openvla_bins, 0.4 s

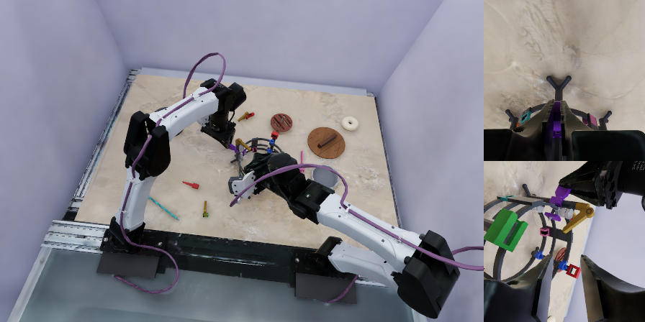R 44 0 780, -59 -32 74, -16 -86 -49, 31. L -57 -61 911, -12 42 90, 47 -77 43, 8. Camera 864, 2 -47 -88

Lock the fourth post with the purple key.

128 128 128 128 128 128 93 127 128 128 163 144 119 0
